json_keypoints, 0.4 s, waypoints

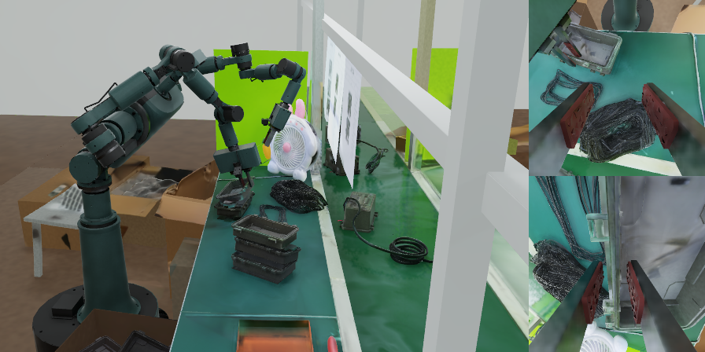R 364 3 106, 29 11 -95, -95 12 -28, 19. L 424 134 227, -41 -19 -89, -20 97 -11, 38. Camera 618 -1838 814, -10 93 -34, 99 10 0
{"right": {"points": [329.0, -10.2, 220.3, 382.7, 0.3, 111.7, 345.6, 4.9, 100.8]}, "left": {"points": [473.5, 156.2, 334.3, 418.0, 162.3, 224.2, 429.8, 105.4, 230.6]}}

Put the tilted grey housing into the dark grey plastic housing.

{"right": {"points": [323.2, -13.5, 243.9, 385.7, -4.4, 137.8, 330.9, 2.4, 121.7]}, "left": {"points": [472.1, 154.1, 332.3, 416.8, 160.2, 222.2, 428.1, 104.3, 228.4]}}
